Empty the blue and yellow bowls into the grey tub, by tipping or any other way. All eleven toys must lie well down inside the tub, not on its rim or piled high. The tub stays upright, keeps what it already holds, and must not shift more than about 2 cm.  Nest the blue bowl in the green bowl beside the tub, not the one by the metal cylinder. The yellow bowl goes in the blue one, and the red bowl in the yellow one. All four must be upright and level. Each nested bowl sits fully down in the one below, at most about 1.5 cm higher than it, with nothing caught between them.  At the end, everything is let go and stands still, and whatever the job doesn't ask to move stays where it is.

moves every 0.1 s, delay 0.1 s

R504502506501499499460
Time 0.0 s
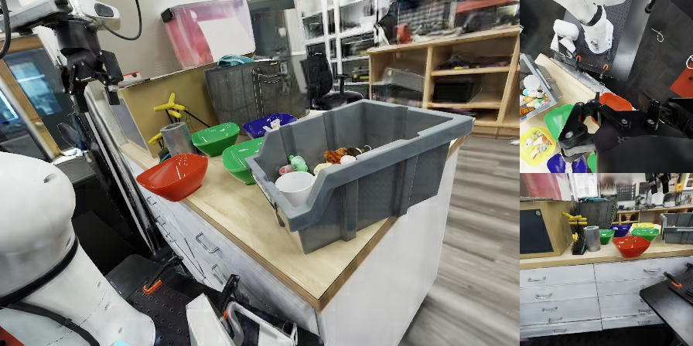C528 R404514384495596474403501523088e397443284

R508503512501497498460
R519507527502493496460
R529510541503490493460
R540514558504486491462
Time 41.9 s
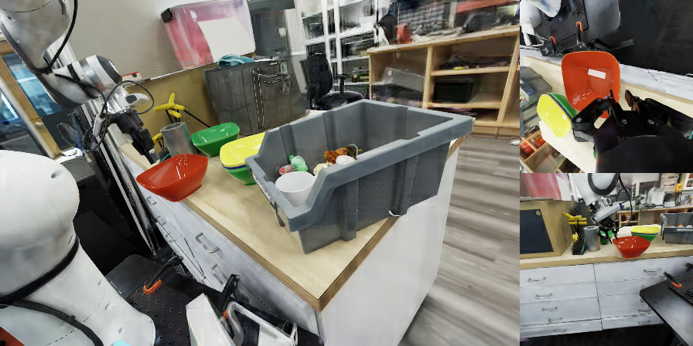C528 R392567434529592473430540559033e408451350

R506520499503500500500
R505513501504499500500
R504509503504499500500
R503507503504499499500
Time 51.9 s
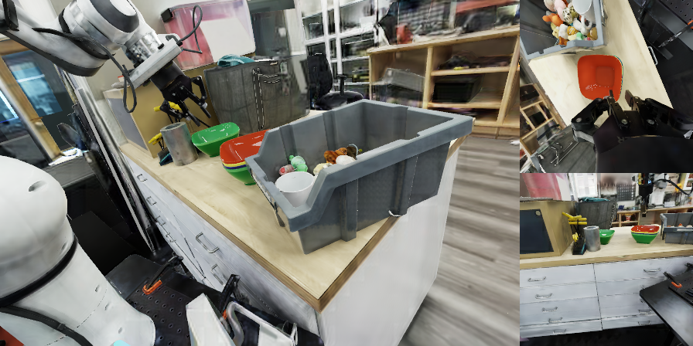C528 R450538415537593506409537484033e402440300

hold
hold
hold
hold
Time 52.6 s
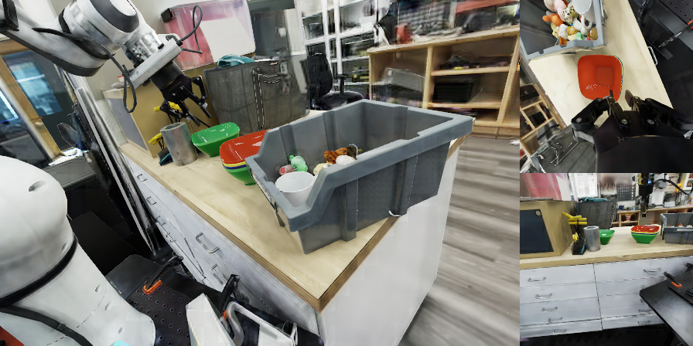C528 R450538415537593506409537484033e402440300

done
